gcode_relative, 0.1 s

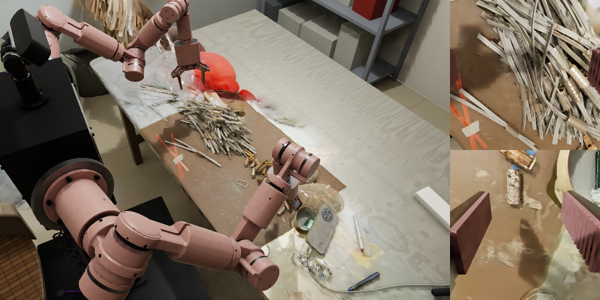R 505 -263 76, 21 8 -97, 40 -91 1, 49. L 453 319 154, 3 -8 -100, 98 -22 4, 81. Camera 44 -765 1057, 30 60 -74, 89 -45 0

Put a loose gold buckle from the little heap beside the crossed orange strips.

T1 G91 G1 X3.9 Y1.8 Z-5.7 A0.1 B0.2 C-0.8 S48.2
T2 G91 G1 X0.0 Y0.0 Z0.0 A0.0 B0.0 C0.0 S81.4
